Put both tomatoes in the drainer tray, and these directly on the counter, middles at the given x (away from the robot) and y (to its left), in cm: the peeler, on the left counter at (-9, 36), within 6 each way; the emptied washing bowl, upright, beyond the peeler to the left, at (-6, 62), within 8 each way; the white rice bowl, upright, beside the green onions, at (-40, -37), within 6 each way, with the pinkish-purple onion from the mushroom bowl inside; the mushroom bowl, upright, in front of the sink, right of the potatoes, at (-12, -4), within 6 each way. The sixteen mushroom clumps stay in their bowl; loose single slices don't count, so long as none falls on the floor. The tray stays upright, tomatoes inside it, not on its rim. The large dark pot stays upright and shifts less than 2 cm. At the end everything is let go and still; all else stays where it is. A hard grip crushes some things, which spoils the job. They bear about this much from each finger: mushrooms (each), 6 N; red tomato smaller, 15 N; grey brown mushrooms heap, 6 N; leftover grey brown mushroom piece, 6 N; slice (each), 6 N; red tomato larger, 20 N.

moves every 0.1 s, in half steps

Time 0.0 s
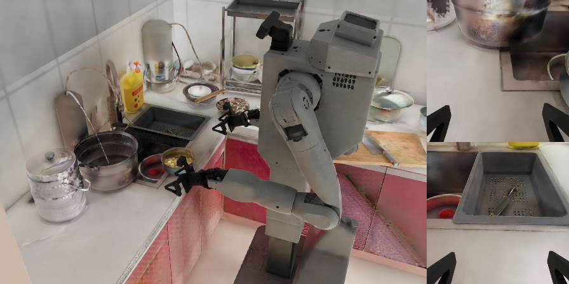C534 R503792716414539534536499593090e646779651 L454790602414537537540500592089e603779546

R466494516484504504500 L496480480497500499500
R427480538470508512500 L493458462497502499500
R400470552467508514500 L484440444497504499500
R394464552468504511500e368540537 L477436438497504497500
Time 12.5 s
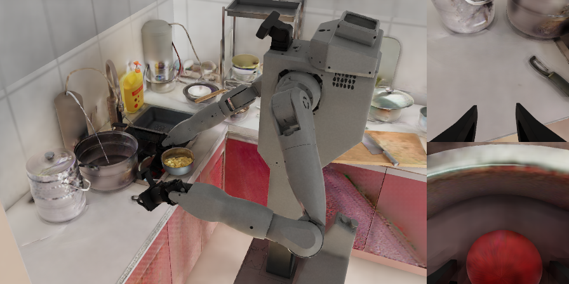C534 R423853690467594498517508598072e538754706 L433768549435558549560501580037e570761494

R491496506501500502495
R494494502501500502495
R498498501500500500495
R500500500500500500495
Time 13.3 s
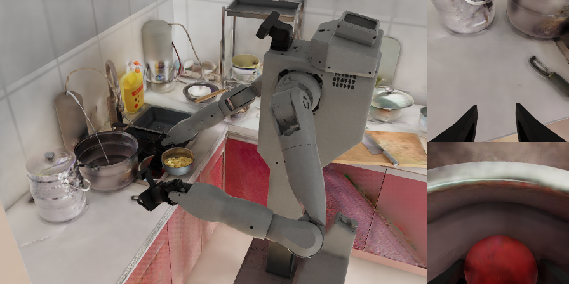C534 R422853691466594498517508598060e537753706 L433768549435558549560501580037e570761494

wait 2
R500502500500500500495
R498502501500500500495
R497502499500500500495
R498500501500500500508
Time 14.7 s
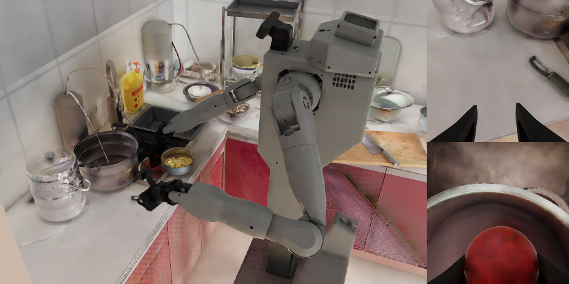C534 R424836694464593497516509598060e543750719 L433768549435558549560501580037e570761494

R509382533497492510500
R511376539498490512500
R514368546498492512500e541442589
R518364555498494512500e541434591
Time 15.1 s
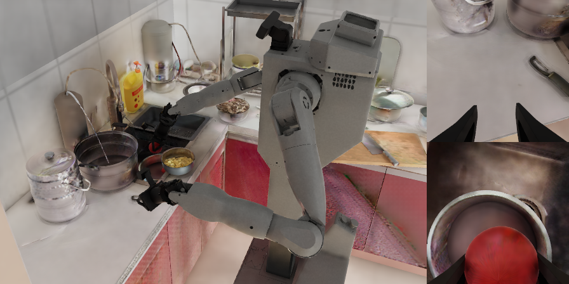C534 R427813700459591492509513599060e551742734 L433768549435558549560501580037e570761494

R524368574500496511500
R532380589502498510500
R542420602504504505500
R549454610507508501500e560446562
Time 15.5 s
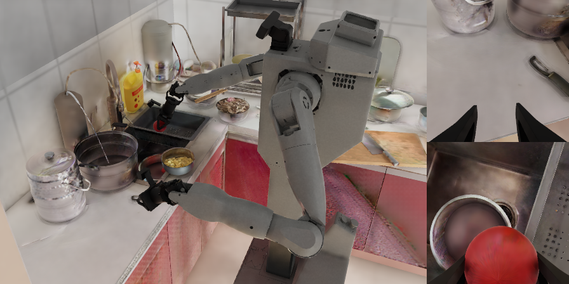C534 R433794716454589494508511599060e561732748 L433768549435558549560501580037e570761494

R550498603508512499500e552458548
R547520600509512496500
R541554580509514494500
R544590560507512491500
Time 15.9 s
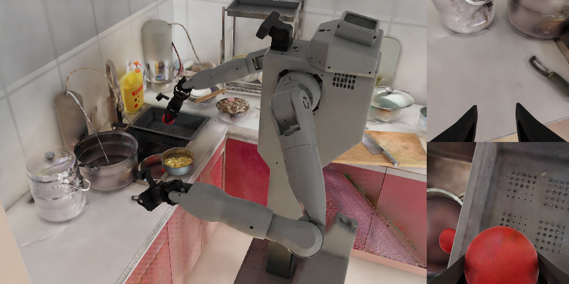C534 R441798736456590503517505598060e569727754 L433768549435558549560501580037e570761494

R537610528504510490500
R535618512503506490500
R515588500e489520485
R504560498e485510489
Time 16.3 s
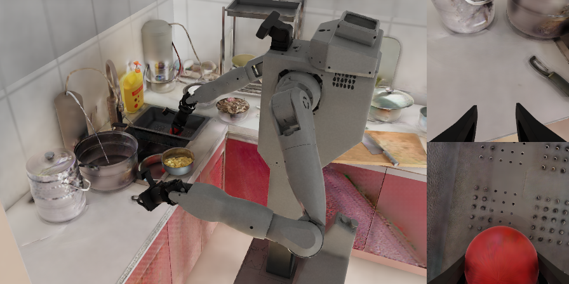C534 R450821739463593507521501598060e570733752 L433768549435558549560501580037e570761494

R489522505
R479500506
R487500501501502502520
R496502500501502502520
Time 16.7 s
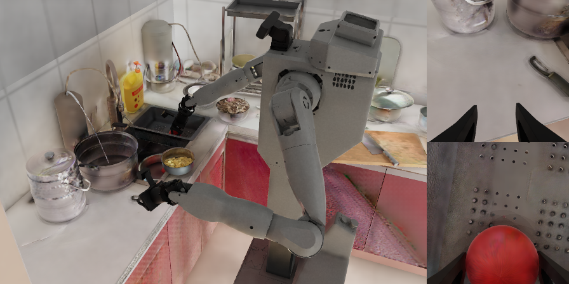C534 R447823739462592507521501598073e568733751 L433768549435558549560501580037e570761494

R498500496500500500512e495490504
Re495490504
R496496502
R496494500
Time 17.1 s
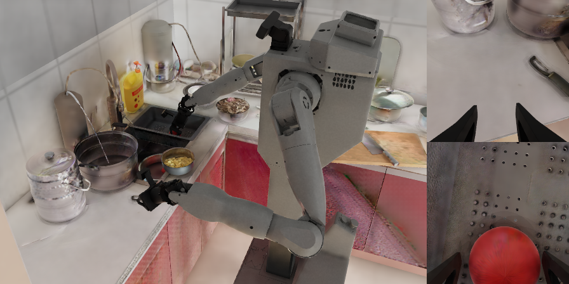C534 R447822739462592507522502598079e568732751 L433768549435558549560501580037e570761494

hold
R503504497
hold
R507472506501502502500
R512440513
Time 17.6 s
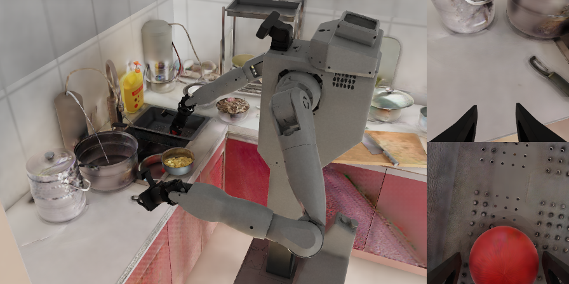C534 R448820738462592507522501598079e568731752 L433768549435558549560501580037e570761494

R510416498499498503500
R501404497502496504500
R479408459500490504500
R463416424500484504500
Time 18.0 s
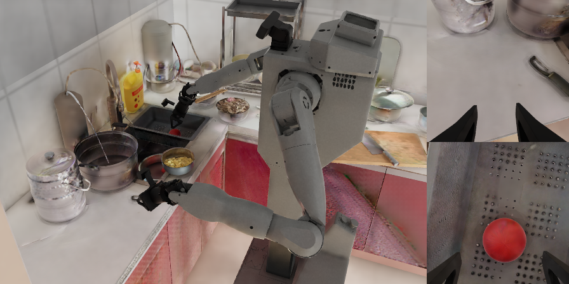C534 R447804737460591507519501598079e570726755 L433768549435558549560501580037e570761494

R450446389503482501500
R444468363505482496500
R443496355507482495500e407504452
R445516354505482496500e406504443
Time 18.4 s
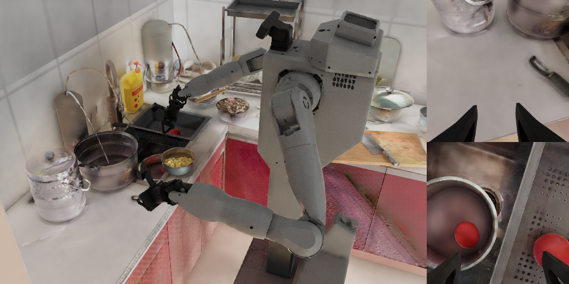C534 R438799712461592506507497600079e557726749 L433768549435558549560501580037e570761494

R460538380507484495500
R469548409507488495500
R497586430507494484500
R521618450508500477500e454532441
